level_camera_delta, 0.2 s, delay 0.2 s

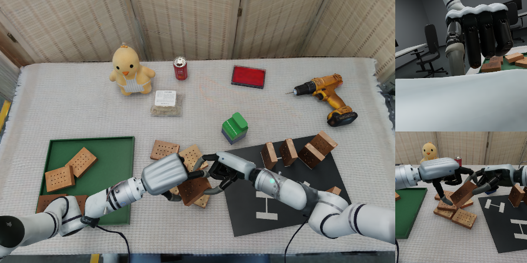R -4 731 181, -92 2 -39, -37 26 89, 65, tips -21 85 135, -30 139 150, -37 81 95, -41 87 70, -53 92 57. L -34 737 167, 63 75 -19, 73 -50 47, 95, tips 1 70 141, 11 155 147, 23 82 97, 37 84 82, 59 86 88. Camera 902, -2 91 41, 100 2 0

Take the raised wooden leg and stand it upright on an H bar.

R518503500501505493455 L469477502498497500508t500499500i500501500
